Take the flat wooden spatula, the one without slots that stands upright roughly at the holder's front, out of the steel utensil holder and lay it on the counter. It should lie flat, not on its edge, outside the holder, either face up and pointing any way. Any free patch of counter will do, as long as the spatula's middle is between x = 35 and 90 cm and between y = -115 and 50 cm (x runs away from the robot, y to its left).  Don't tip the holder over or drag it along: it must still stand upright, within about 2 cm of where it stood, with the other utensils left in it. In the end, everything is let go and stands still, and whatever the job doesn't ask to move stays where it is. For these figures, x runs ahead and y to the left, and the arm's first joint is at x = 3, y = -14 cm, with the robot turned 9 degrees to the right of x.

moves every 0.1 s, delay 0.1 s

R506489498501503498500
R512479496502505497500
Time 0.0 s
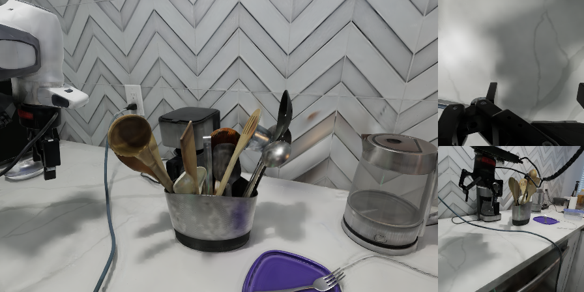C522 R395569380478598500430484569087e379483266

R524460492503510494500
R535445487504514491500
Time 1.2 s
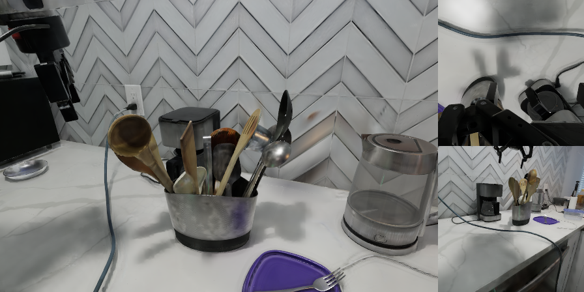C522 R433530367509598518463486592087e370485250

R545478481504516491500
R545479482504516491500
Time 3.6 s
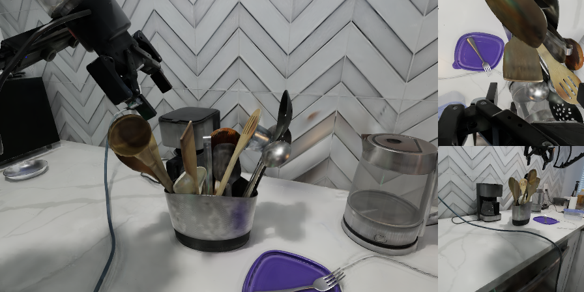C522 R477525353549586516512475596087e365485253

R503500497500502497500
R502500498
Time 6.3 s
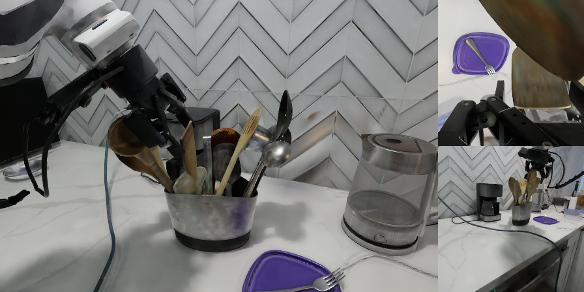C522 R486541353552584514518473595068e369484257

R503501503499500500460
R503501503500500501460
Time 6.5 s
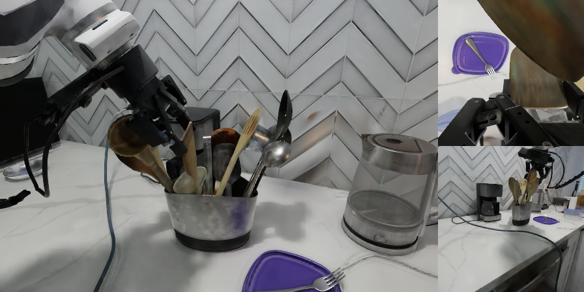C522 R486541353553584514517473595060e369484257

R503502503500500501460
R503502503500500501460
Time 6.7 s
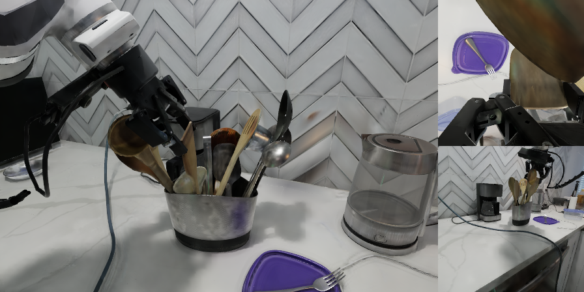C522 R486541353553584514517473595060e369484258

R502501503
R501502503
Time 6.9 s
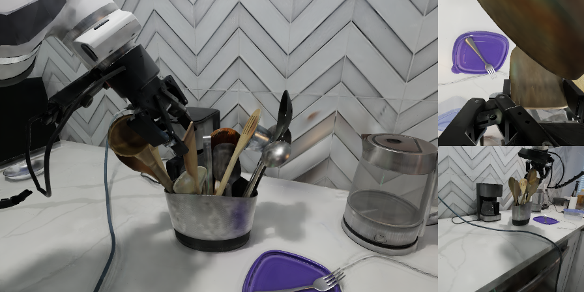C522 R487541353553584514518473595060e369484258

R499502502
R498502502
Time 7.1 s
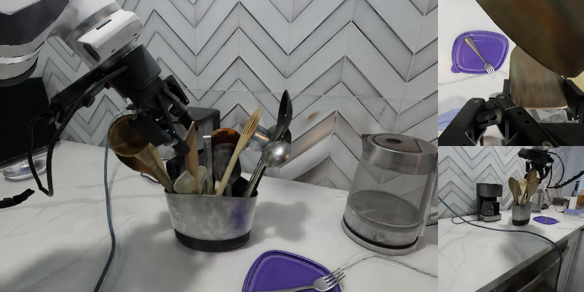C522 R487541354553584514518473595060e370484258

R498495500
R497488498
R497472493
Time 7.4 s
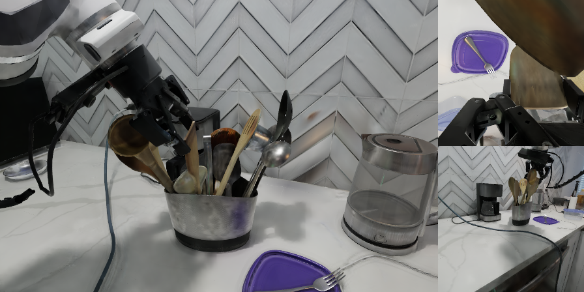C522 R487541354553584514518473595060e370484258

R496456488
R495436481
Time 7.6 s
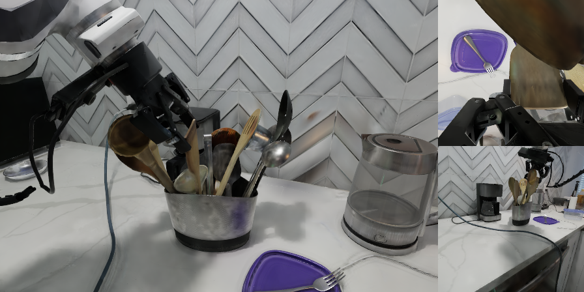C522 R488537354553584514518473595060e370484258

R493423476
R491415473
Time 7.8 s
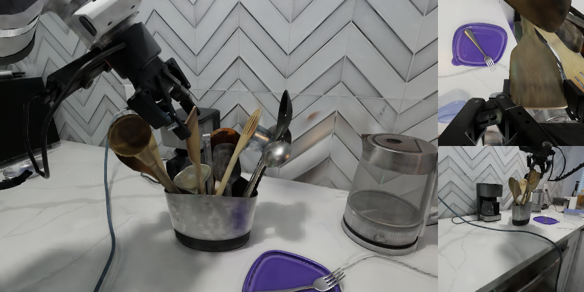C522 R488528351554583513519473594060e369484257

R489413472
R488418474500497502490
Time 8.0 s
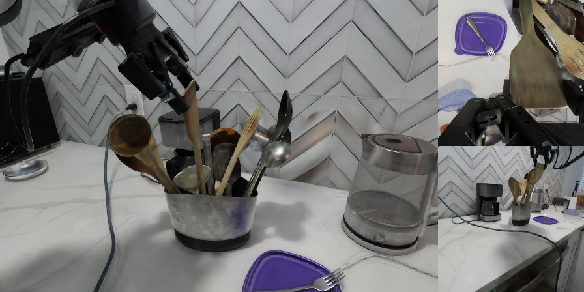C522 R488519349554583513520473594060e368484257

R488423475499497503490
R490447483499497503490
